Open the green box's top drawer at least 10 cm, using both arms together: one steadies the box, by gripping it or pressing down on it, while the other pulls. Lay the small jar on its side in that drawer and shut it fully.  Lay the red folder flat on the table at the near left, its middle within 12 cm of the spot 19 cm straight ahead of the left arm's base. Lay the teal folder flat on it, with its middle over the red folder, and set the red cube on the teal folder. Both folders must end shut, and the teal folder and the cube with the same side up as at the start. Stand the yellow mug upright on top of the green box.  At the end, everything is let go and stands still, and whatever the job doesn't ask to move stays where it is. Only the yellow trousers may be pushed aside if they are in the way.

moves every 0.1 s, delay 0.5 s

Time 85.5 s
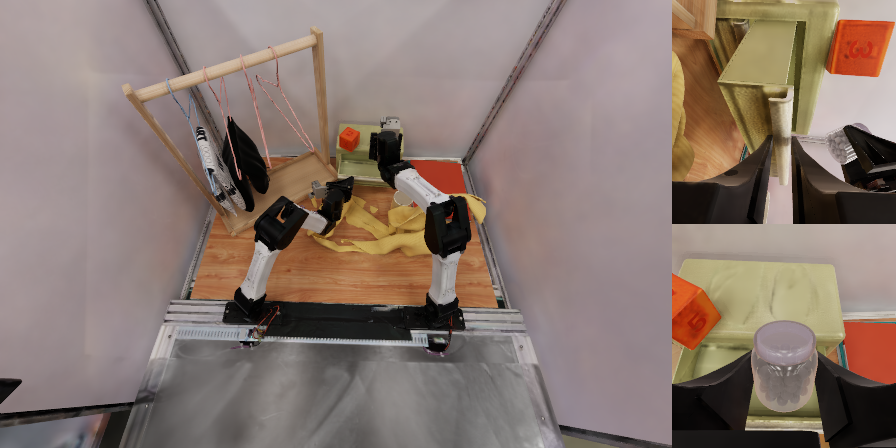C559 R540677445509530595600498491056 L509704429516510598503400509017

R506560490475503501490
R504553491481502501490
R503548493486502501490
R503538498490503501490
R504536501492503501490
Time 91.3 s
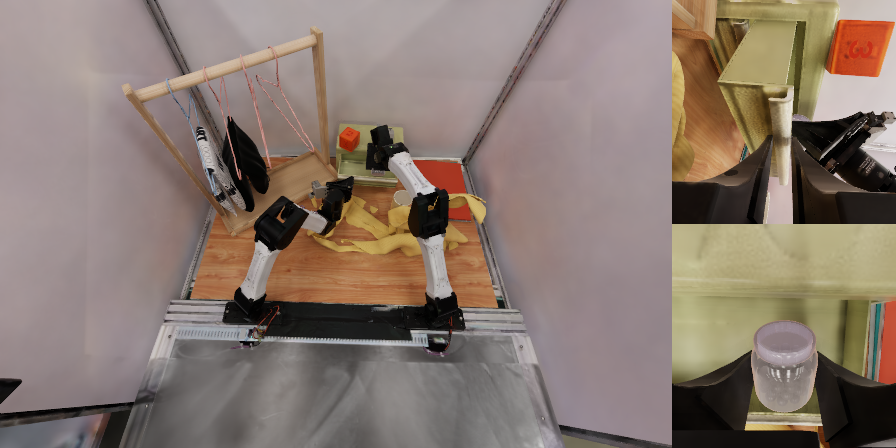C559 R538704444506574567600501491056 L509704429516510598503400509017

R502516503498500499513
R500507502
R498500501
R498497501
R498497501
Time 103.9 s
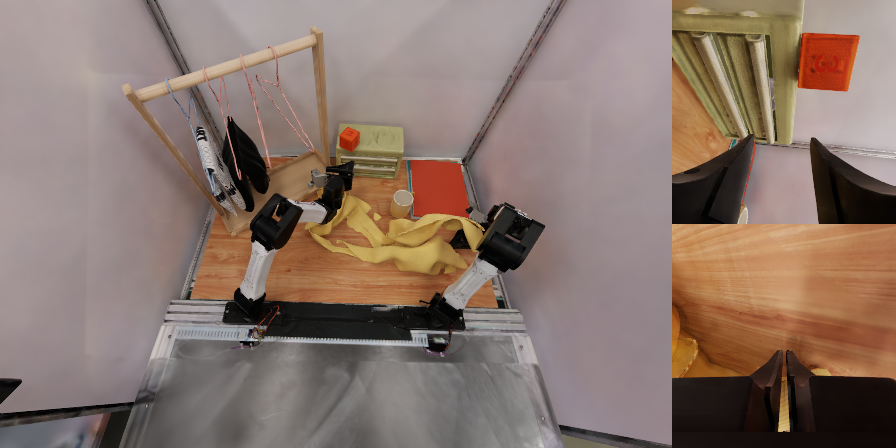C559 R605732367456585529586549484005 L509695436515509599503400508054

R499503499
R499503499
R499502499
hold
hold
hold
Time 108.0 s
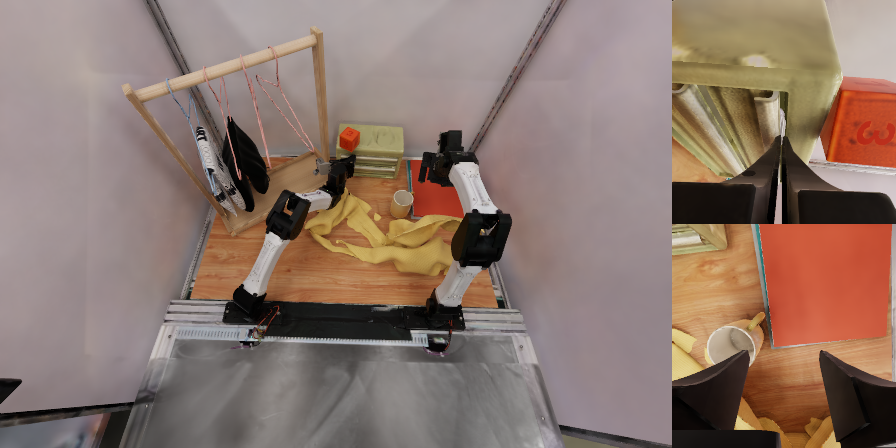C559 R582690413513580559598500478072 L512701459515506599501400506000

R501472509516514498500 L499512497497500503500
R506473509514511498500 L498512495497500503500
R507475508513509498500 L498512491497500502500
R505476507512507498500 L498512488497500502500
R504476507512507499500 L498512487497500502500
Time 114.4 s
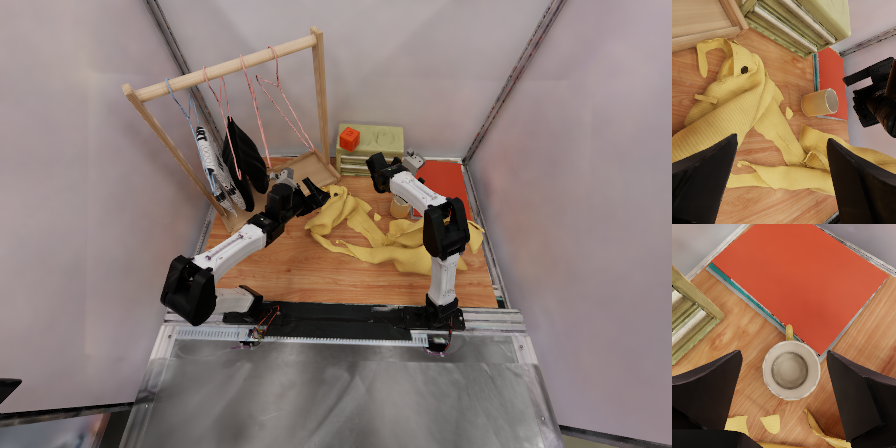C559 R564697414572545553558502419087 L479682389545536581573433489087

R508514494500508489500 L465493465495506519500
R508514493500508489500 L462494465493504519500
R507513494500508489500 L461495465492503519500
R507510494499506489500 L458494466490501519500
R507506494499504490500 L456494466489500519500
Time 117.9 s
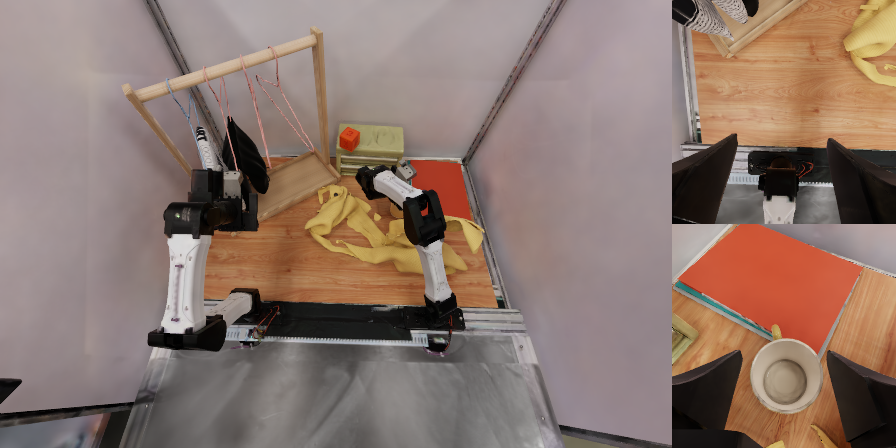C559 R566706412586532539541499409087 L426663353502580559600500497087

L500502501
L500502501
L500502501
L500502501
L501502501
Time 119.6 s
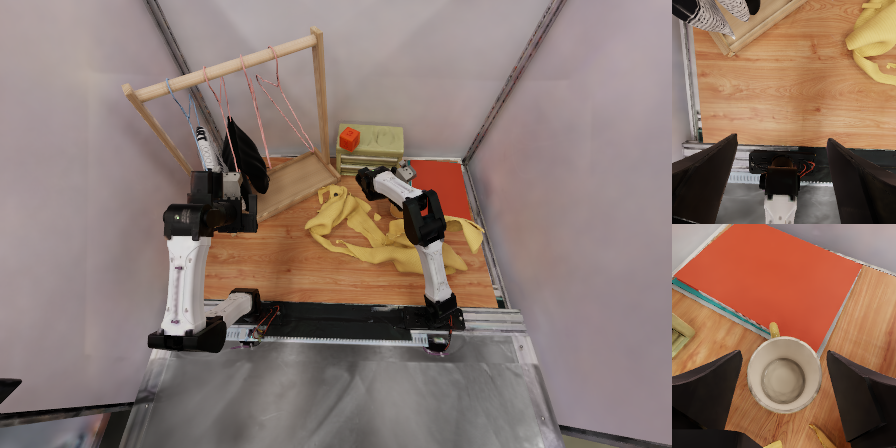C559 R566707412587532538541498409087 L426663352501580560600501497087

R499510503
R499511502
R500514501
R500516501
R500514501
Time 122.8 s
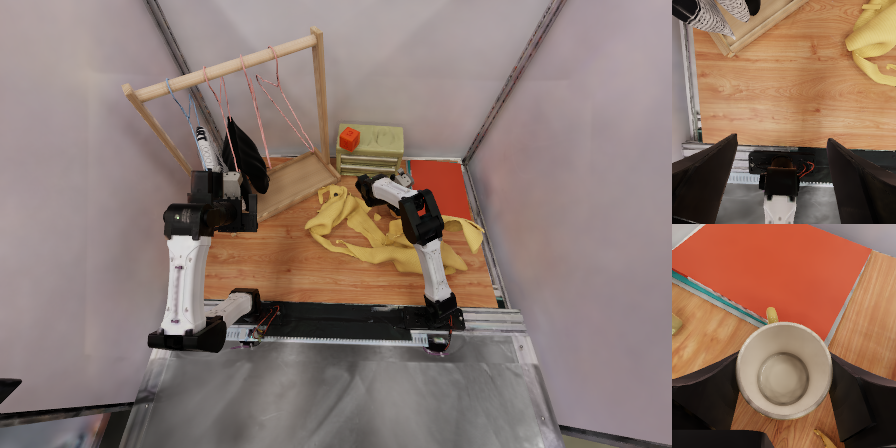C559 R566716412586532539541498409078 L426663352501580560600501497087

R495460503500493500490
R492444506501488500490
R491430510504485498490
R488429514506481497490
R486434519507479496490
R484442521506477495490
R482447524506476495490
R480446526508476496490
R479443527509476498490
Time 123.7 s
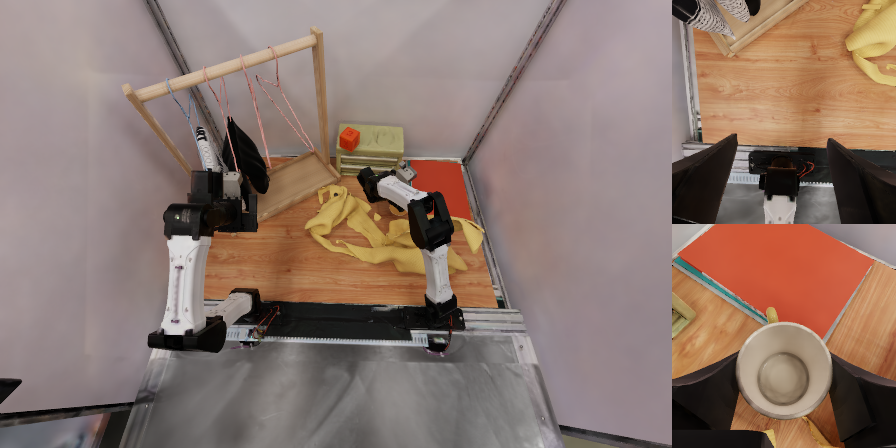C559 R564706411580538546551496414078 L426663352501580560600501497087

R478439529511476499490
R479438529512476500490
R479439531513476501490
R480440532513476502490
R481439535514477502490
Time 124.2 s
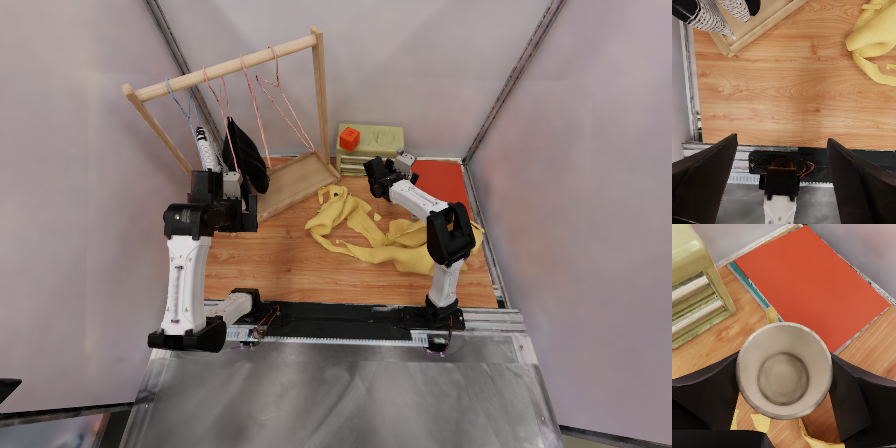C559 R559692415564537567574492433078 L426663352501580560600501497087

R481435537515477503490
R483436532516483505490
R480433537519482506490
R479436541519481506490
R477442550518479506490
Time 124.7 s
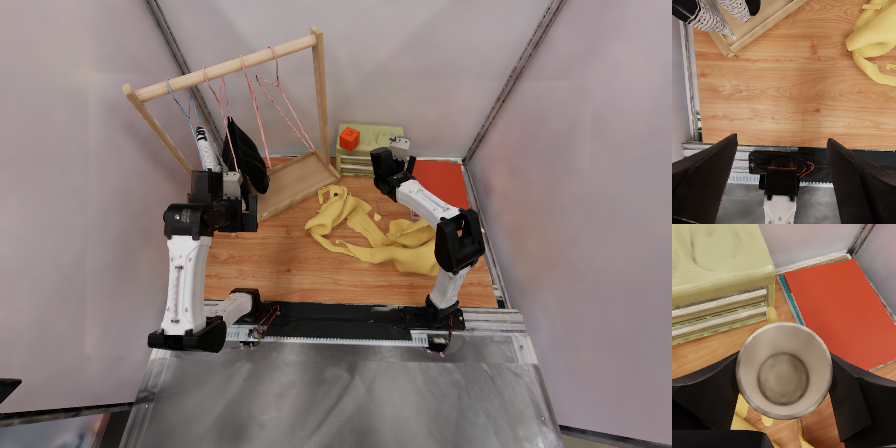C559 R551682422541537583591491459078 L426663352501580560600501497087

R476447558519478507490
R478458552517482507490
R477468551516482506490
R477470552516482506490
R477464552517483506490
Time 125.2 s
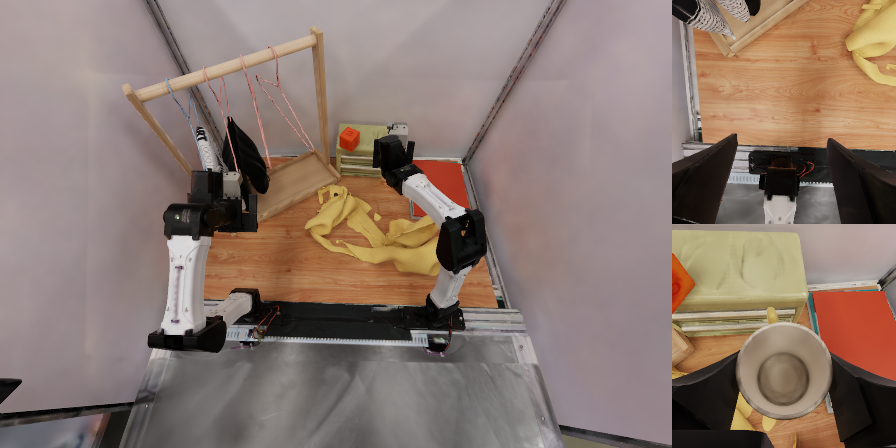C559 R546673430519536591598492482078 L426663352501580560600501497087

R481463556518485507490
R484462556519487507490
R487460547519490507490
R491465544517493506490
R493469541516495506490
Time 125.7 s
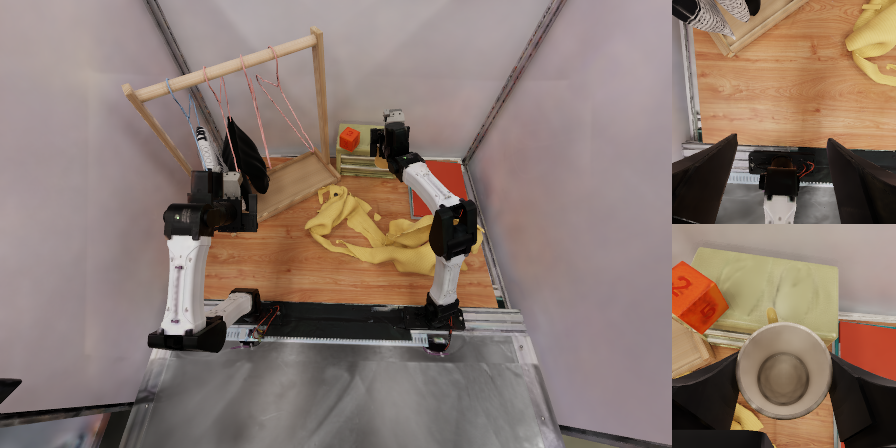C559 R541672445498536593600495504078 L426663352501580560600501497087

R493472543517496506490
R495475540517497505490
R496481533515498505490
R497484530514498505490
R498487529514499505490
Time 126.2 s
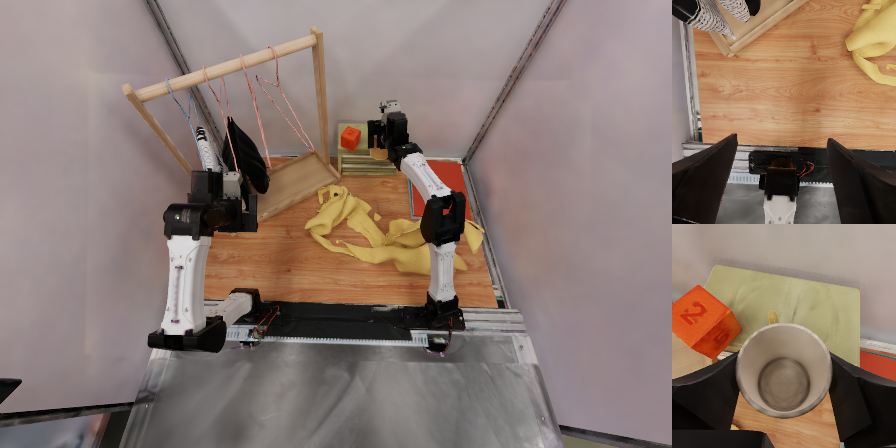C559 R537672457486533593599497515078 L426663352501580560600501497087

R499489528513499505490
R499492526513499504490
R500495525513499504490
R500498523512499504490
R500499522512500504490
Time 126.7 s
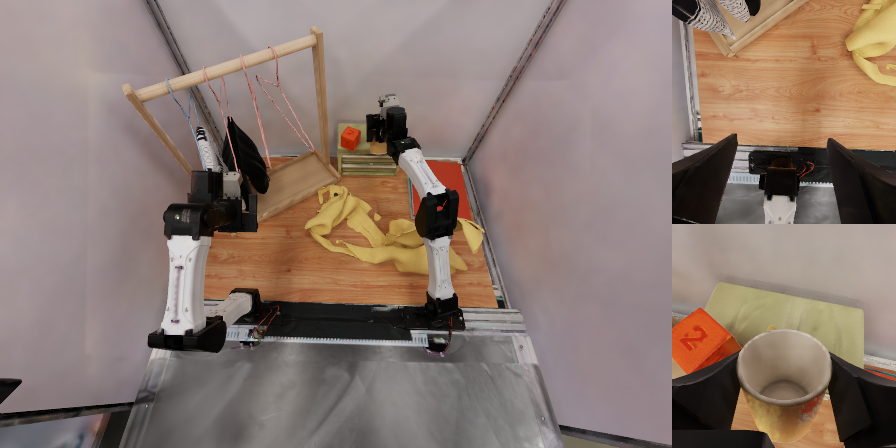C559 R536671464484530594598498518077 L426663352501580560600501497087

R501498522512500504490
R501499522511500504490
R501499521510500504490
R501499520510500504490
R501499520510500504490
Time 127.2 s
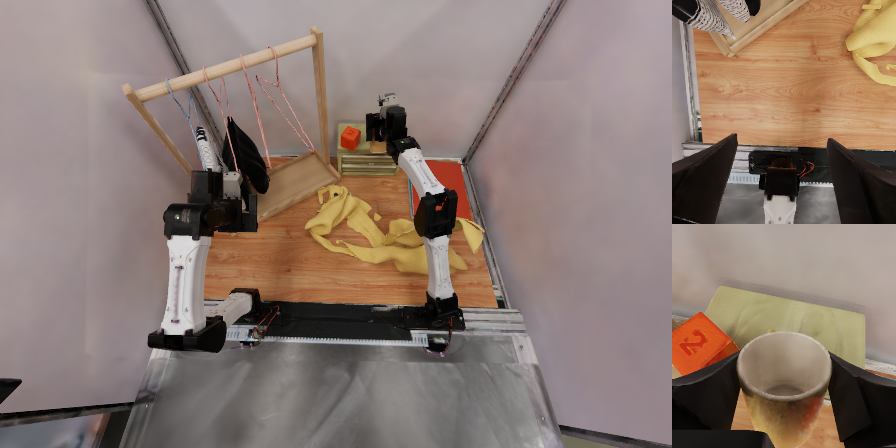C559 R535671465483528594598498519077 L426663352501580560600501497087

R501498519510500504490
R501498518509500504490
R502498516509500504490
R502498513507501503490
R503498512506501503490
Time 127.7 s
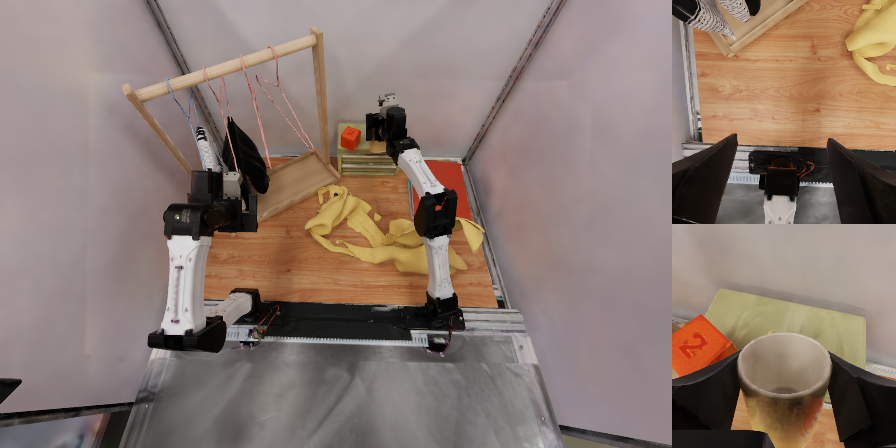C559 R535671466482527595598498519077 L426663352501580560600501497087

R503498511506501503490
R503498511506501502490
R503498511505501502490
R503498510505501502490
R503497509505502502490
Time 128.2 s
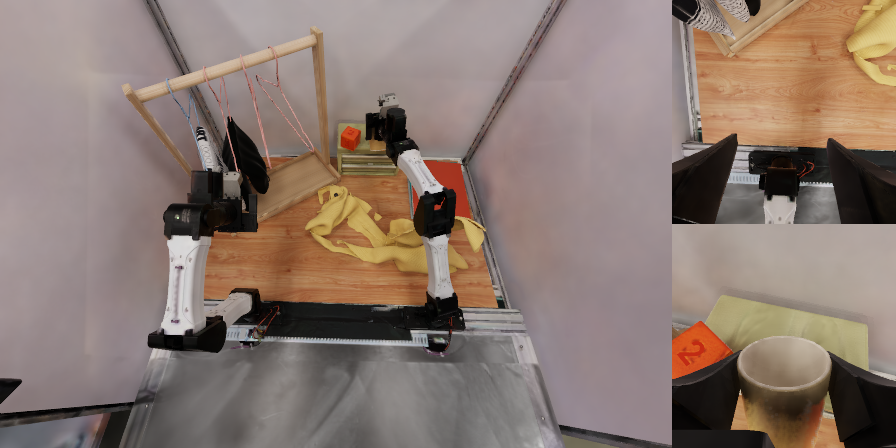C559 R535671468481523595598499520077 L426663352501580560600501497087

R503497508504502502490
R503497507504502502490
R503497504503501501490
R504497503
R504497502
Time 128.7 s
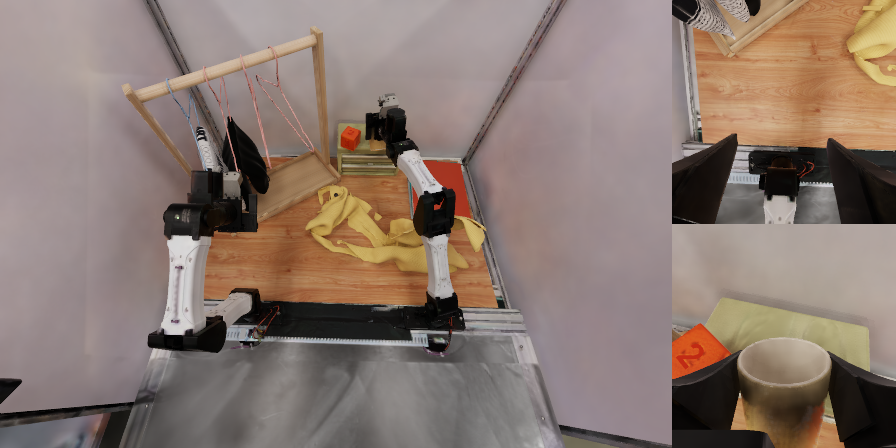C559 R535671469480521596598499520077 L426663352501580560600501497087

R504497501
R503497501
R503497501
R503497500
R503497500
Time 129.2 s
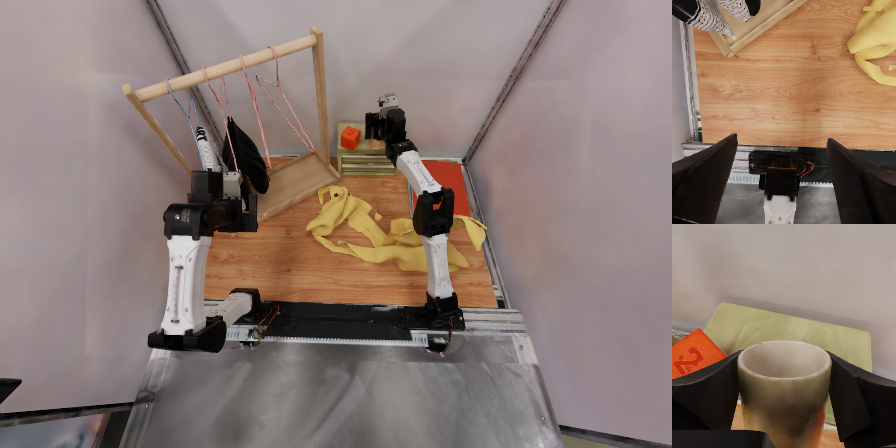C559 R534671471480519596598499520077 L426663352501580560600501497087

R503497500
R503497500
R503497500
R503497500
R502497500
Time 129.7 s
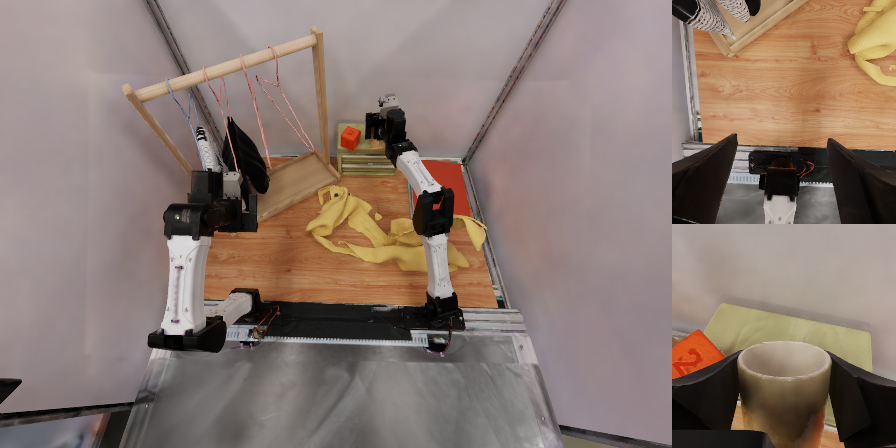C559 R534671471480518596598500520077 L426663352501580560600501497087

R503490499
R503484498
R503479497502501500490
R503474496503501500490
R499473496507500501490
R496472496510500501490
R495472496514500502490
R495470495516500503490
R495469495517500503490
R495469495517500503490
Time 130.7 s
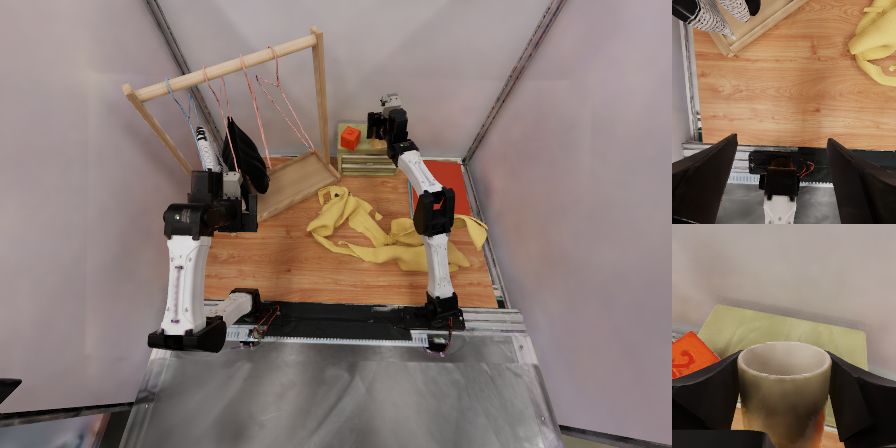C559 R536671471481518597598500519077 L426663352501580560600501497087

R494469497518500503490
R494469499520500503490
R494470500517500502490
R492474498513499502490
R488476496508498501490
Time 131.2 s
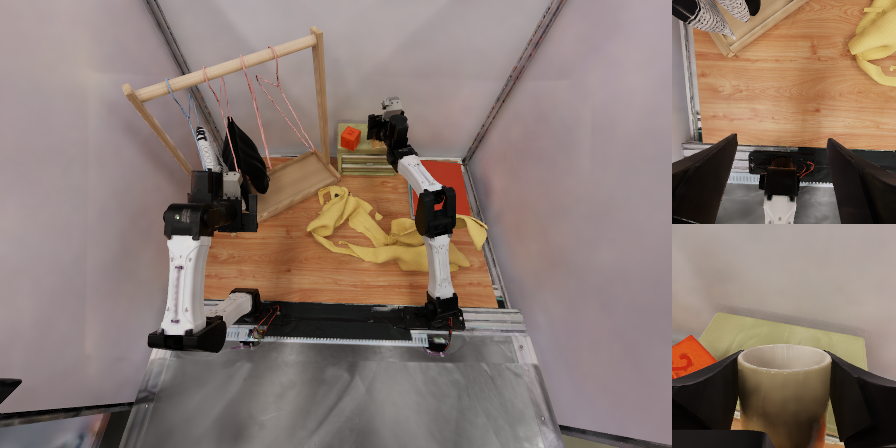C559 R537671471481509598598501519077 L426663352501580560600501497087

R484477494506497501490
R482477493505497501490
R482477493505497501490
R484478493505497501490
R486478494504497501490
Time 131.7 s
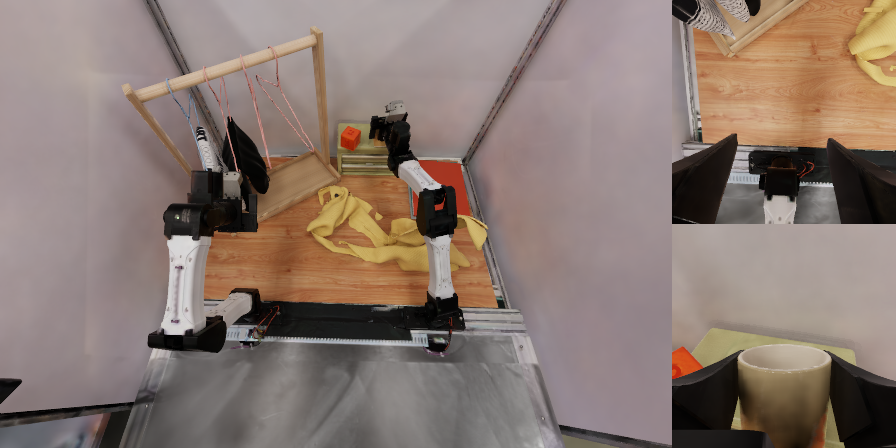C559 R540669473484495599599500516077 L426663352501580560600501497087

R488478494504497501490
R492480495504498501490
R497481497504499501490
R502481498504500501490
R503482498503500501490
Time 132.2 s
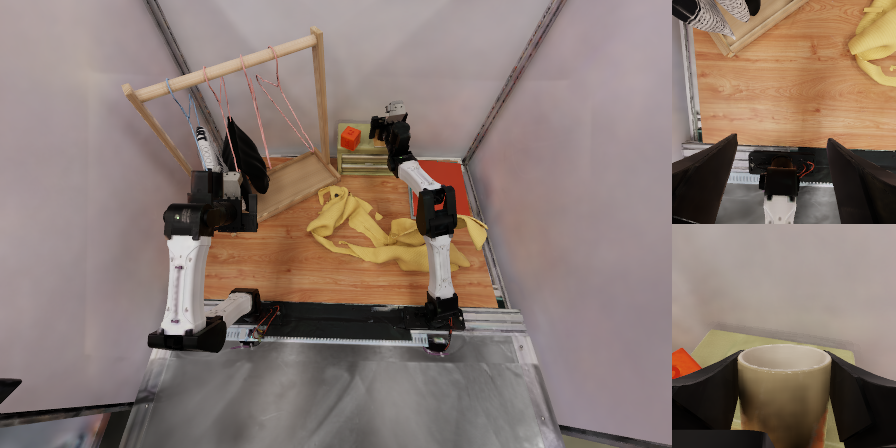C559 R539669473484494598599500516077 L426663352501580560600501497087

R503483498
R502483498
R501484498
R500485498
R500490498
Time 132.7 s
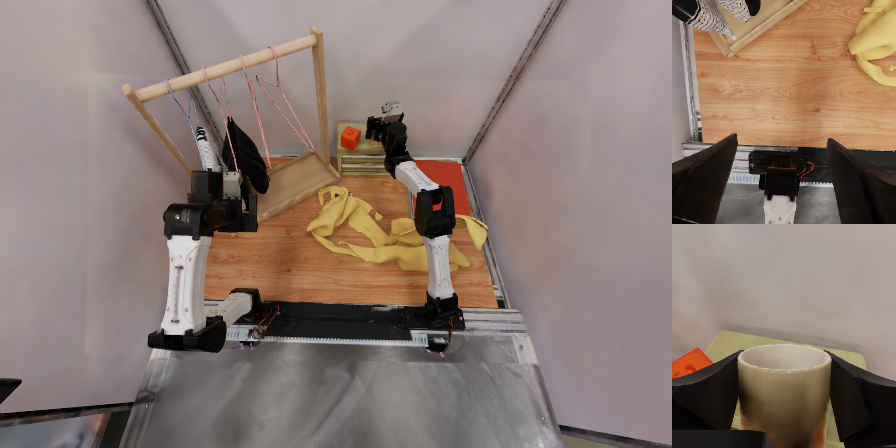C559 R535668472482493598598500518077 L426663352501580560600501497087

R500497499
R500505500
R500510501
R500511502
R500511502
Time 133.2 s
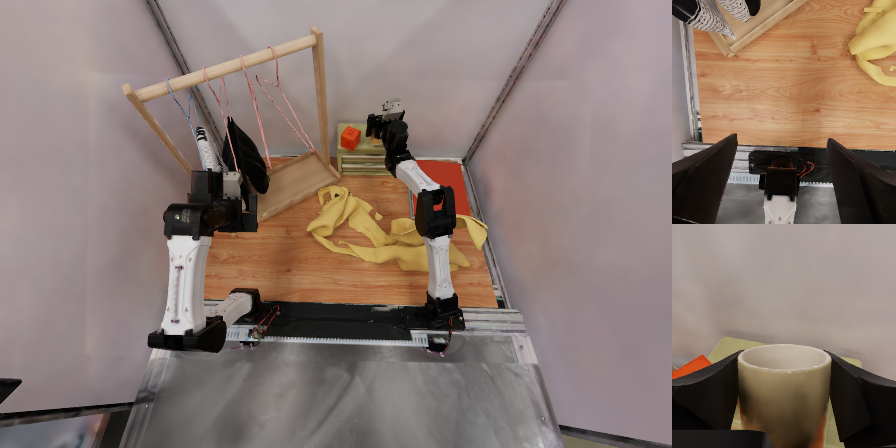C559 R535664472482490598598500518077 L426663352501580560600501497087

R500511502
R500510502
R500510501
R500510501
R500510501
R500509501
R500509501
R499509507
R498509513
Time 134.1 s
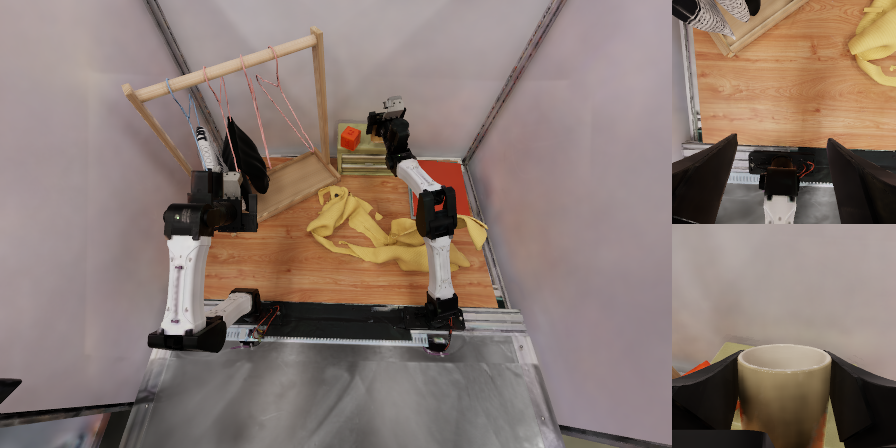C559 R536661471482489598598500518077 L426663352501580560600501497087

R497512515
R497515516
R498523511
R499526508
R500524506
R500522505
R500525505
R500527505
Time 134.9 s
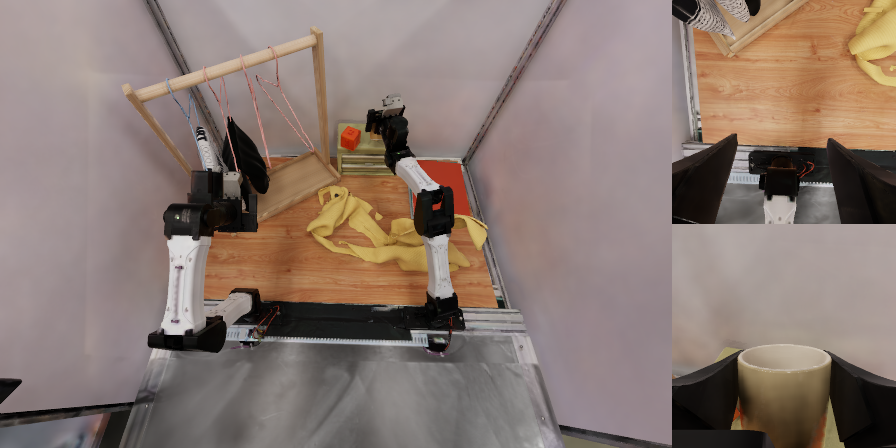C559 R535661474482488598598500518077 L426663352501580560600501497087

R500528505
R500526505
R500523505
R500520504
R500518504
R500519504
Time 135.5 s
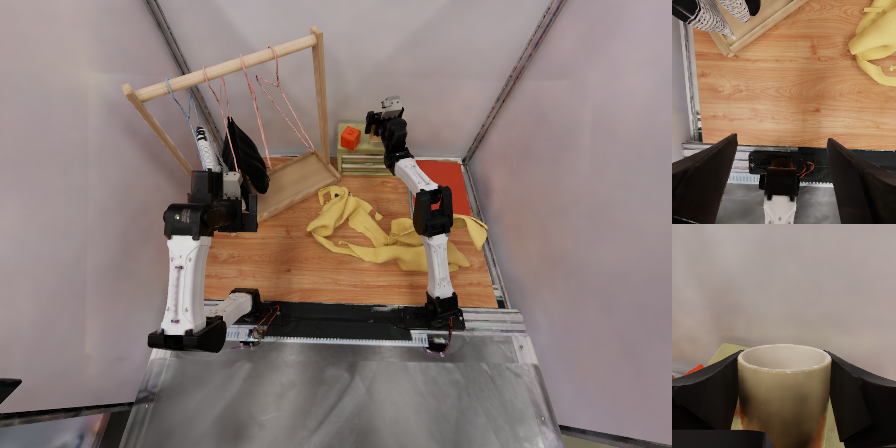C559 R535664474482489598598500518077 L426663352501580560600501497087

R500518504
R500514503
R501507502
R501506501
R501506501
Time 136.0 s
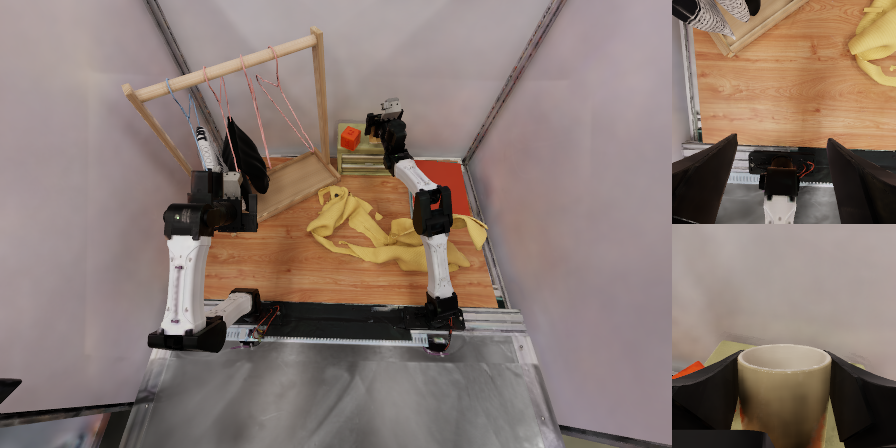C559 R535666475482489598598500518077 L426663352501580560600501497087

R501506501
R501506500
R501506500
R501506500
R501506500
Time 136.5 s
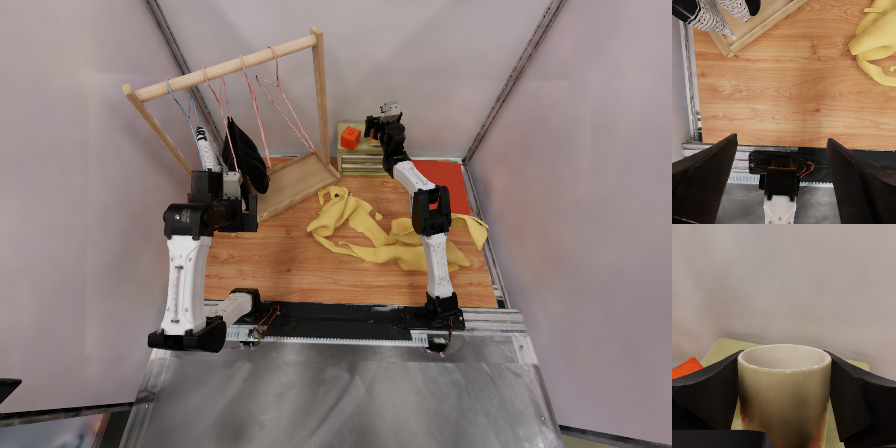C559 R534668475482489598598500519077 L426663352501580560600501497087

R501506500
R501506500
R501505500
R501505500498500499508
R501505500
R501506501
R501506500
R501505500
R501505500
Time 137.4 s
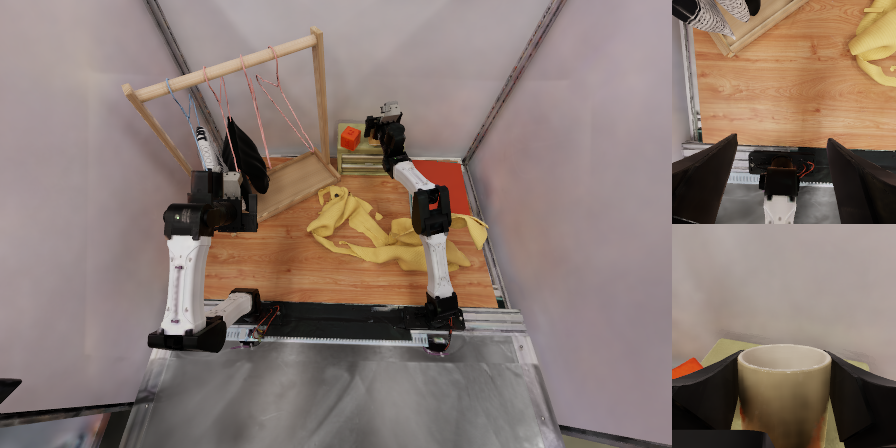C559 R534668475482488598598500519077 L426663352501580560600501497087

R501505500
R502505497
R502506493
R503506489
R503506487497500499500
R503507486495500499500
R502508485495500499500
R502508485495501499500
R502508485495501499500
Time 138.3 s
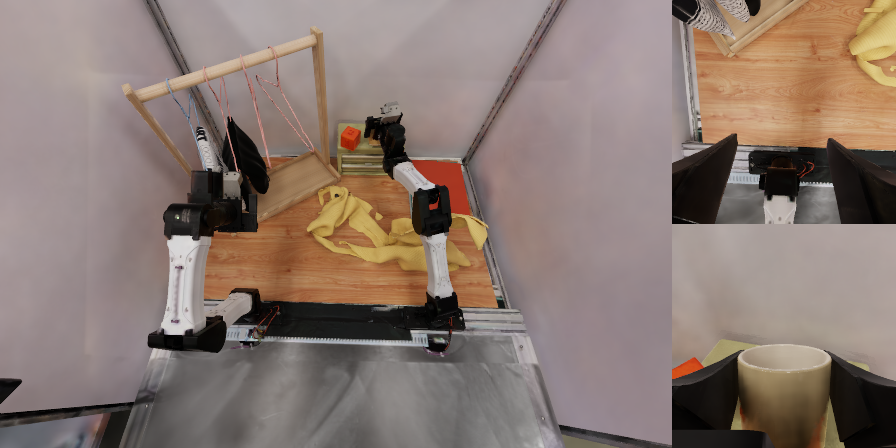C559 R535668475481486597598500519077 L426663352501580560600501497087

R502509486495501499500
R502509486495501499500
R501508489495501499500
R501508490495501498500
R501508490495501498500
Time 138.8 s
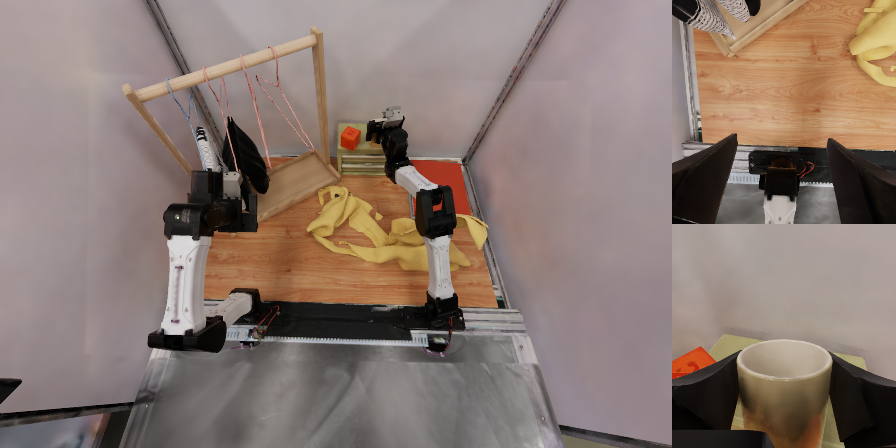C559 R536668470480485597598500520077 L426663352501580560600501497087

R500509490495501498500
R501509489495501499500
R501509489495501499500
R501509489495501499500
R500508492495501499500
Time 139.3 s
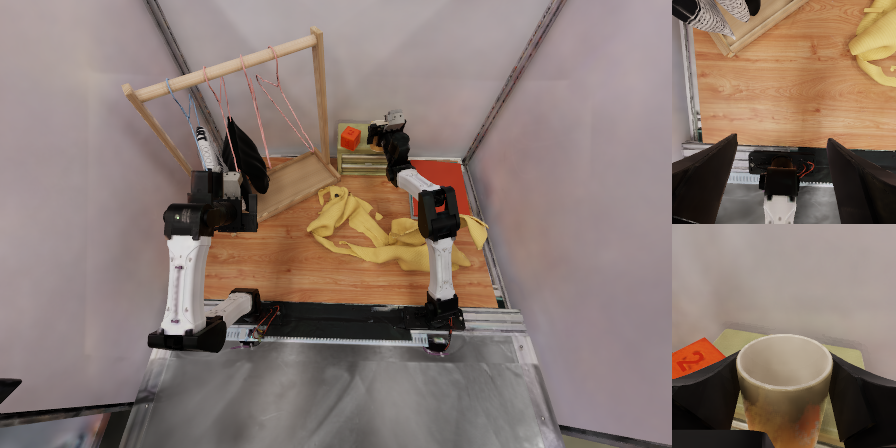C559 R537669467480485597598500520077 L426663352501580560600501497087

R499506495495501499500
R499506496495501499500
R499506496495501499500
R499506496495501499500
R499506497496501499500
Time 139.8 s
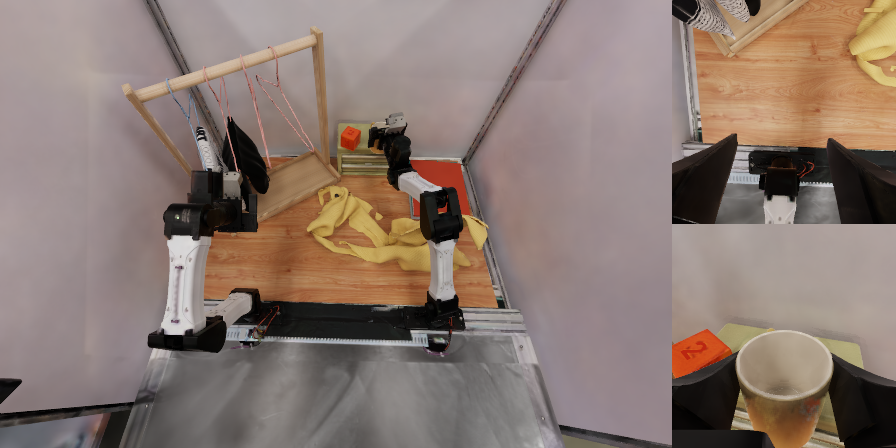C559 R537670464480486597598500520077 L426663352501580560600501497087

R498505498496501499500
R498505499
R499504499
R501503500
R501503500
R501503501
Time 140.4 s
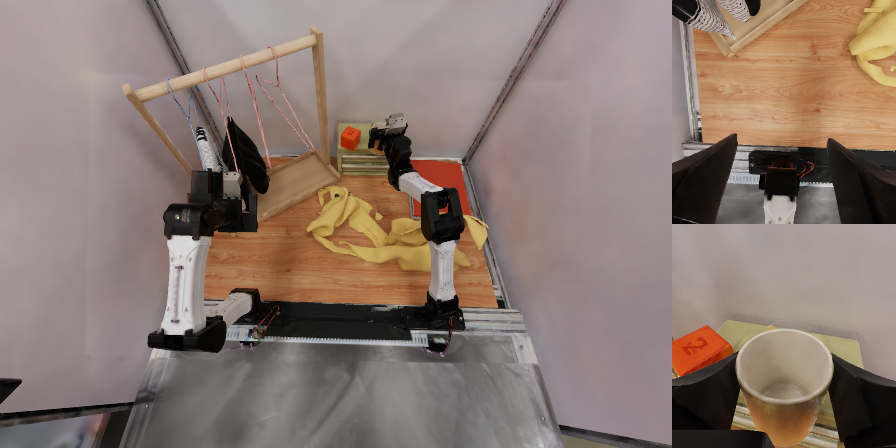C559 R538670463480488597598500520077 L426663352501580560600501497087

R500503501
R500503501
R500503500
R500502500
R500503500
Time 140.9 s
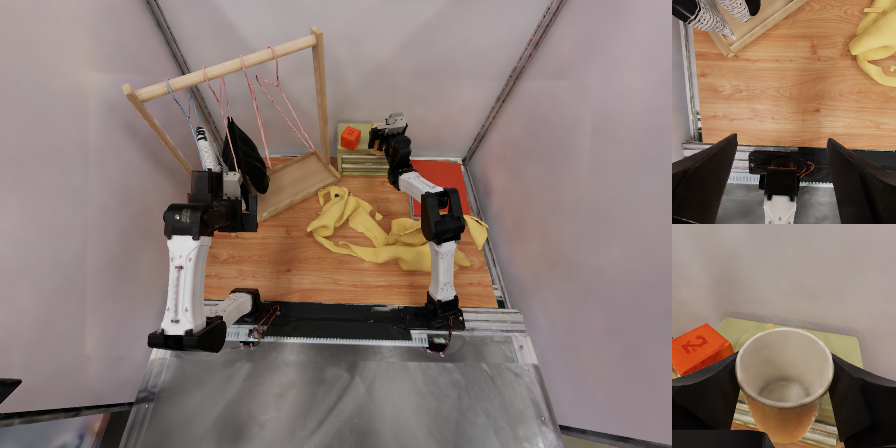C559 R538671462481489598598500519077 L426663352501580560600501497087

R500502500
R499502500
R500502500500500500490
R500502500
R500502501
R500502500
R500502500
R500502500
R500502501
R499496501
R500490501
R500484501
R500478501
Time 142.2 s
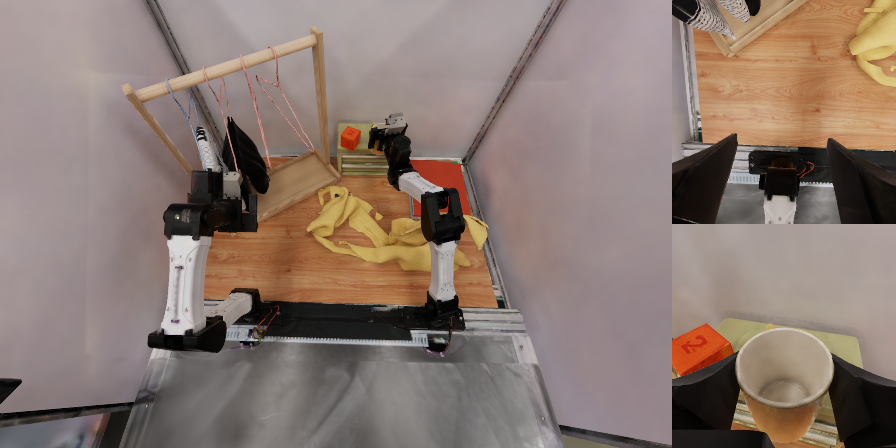C559 R538671462481489598598500519077 L426663352501580560600501497087

R500473500
R500467500
R500468499
R500468498503500500490
R500469505505500501490
R500469513505500501490
R500469521506500501490
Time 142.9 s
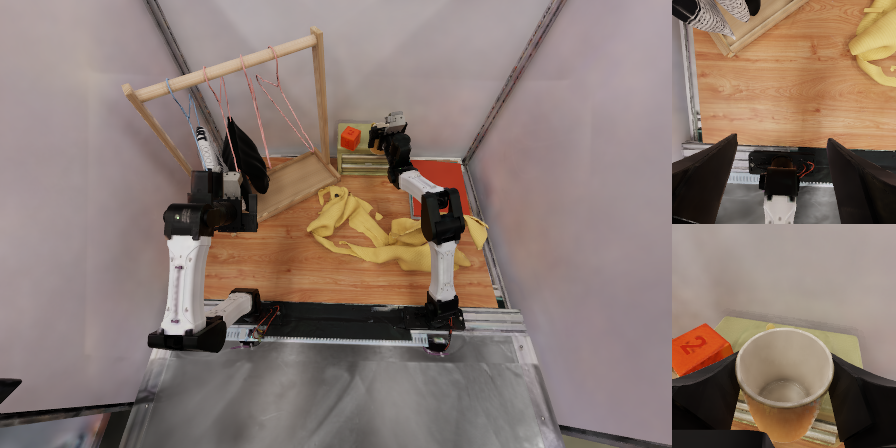C559 R538671463481492598598500519077 L426663352501580560600501497087

R498470527508499502490
R500471529510499502490
R502472529510499502490
R503474525510499502490
R502476522509498502490
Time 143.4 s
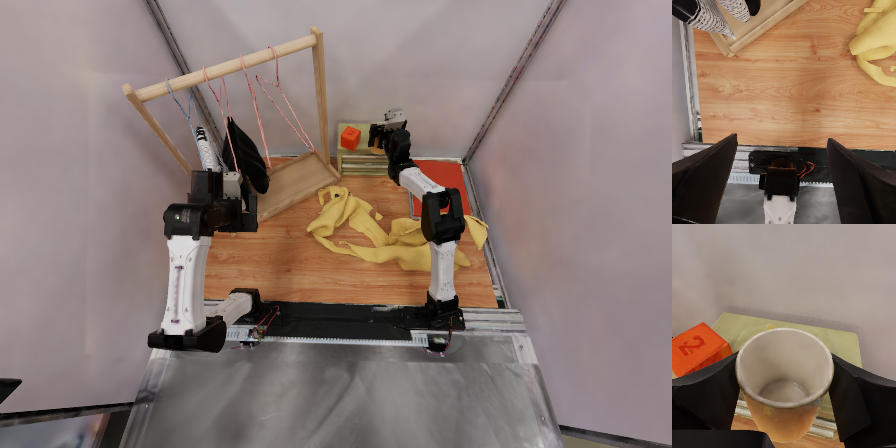C559 R538670464482498598598500518077 L426663352501580560600501497087

R502480515509498502490
R501485510508497502490
R501488506508497502490
R501490506508497502490
R501493506508498502490
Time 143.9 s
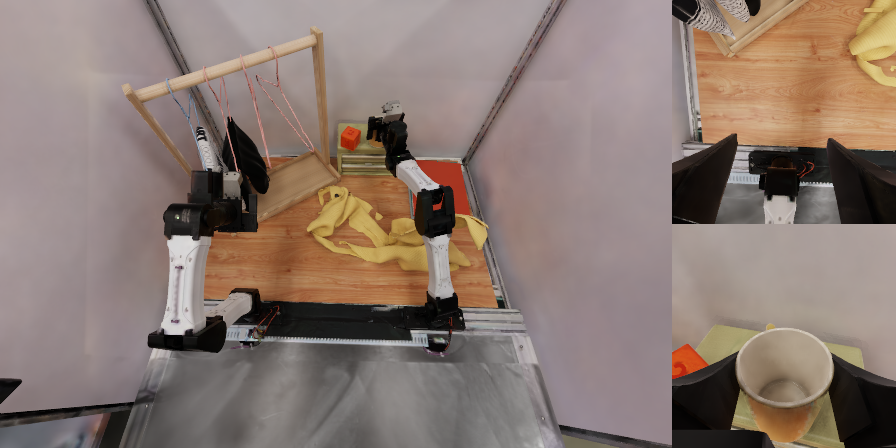C559 R537670474483498599599499517077 L426663352501580560600501497087

R501496506508498502490
R501499505508498502490
R501501505507497502490
R501501505506497501490
R501501505505497501490
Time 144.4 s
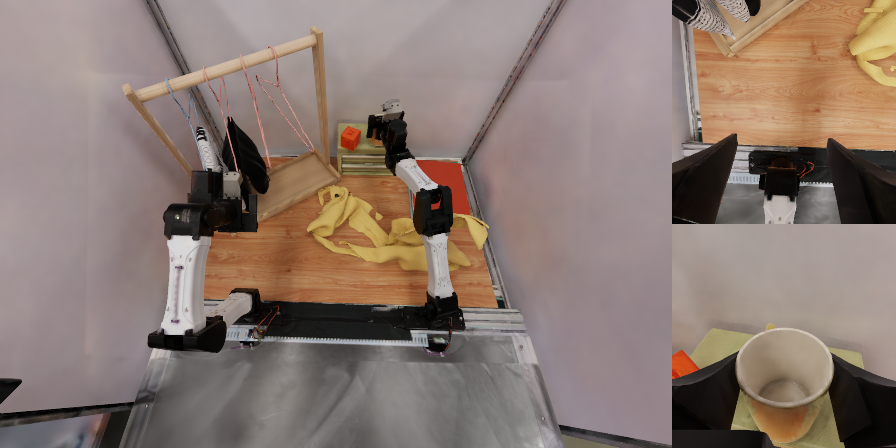C559 R537670475483497599599499517077 L426663352501580560600501497087

R501501505505498501490
R502501506504498501490
R501501506504498501490
R501501505504497501490
R501501505503498501490
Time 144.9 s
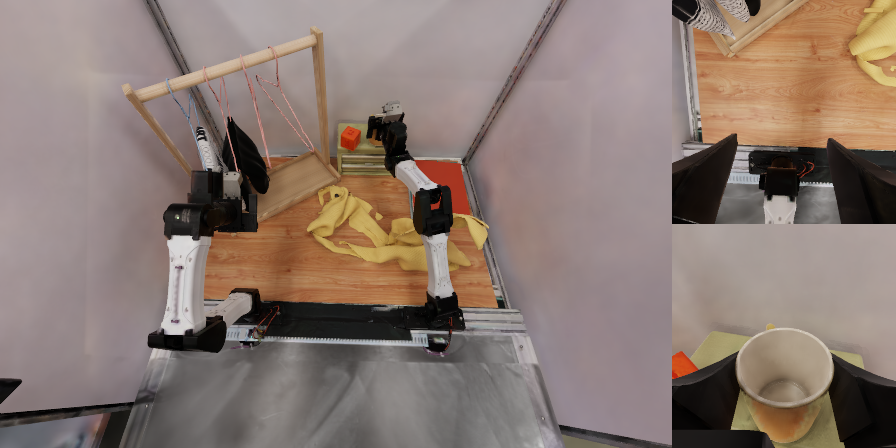C559 R537671475483494598599500517077 L426663352501580560600501497087

R501500504
R501500503
hold
hold
hold
